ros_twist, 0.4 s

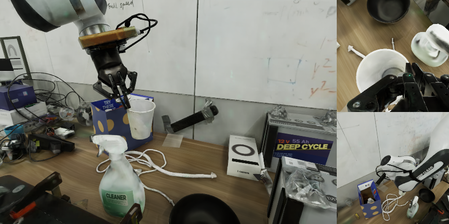R 400 56 312, -9 -45 -89, -81 55 -20, 2. Camera 22 -267 468, 84 42 -35, 44 -90 -2

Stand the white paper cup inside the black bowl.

twist: {linear: {x: -0.077, y: -0.245, z: -0.062}, angular: {x: 0.00, y: 0.00, z: -0.42}}
gripper: {position: 0.001}
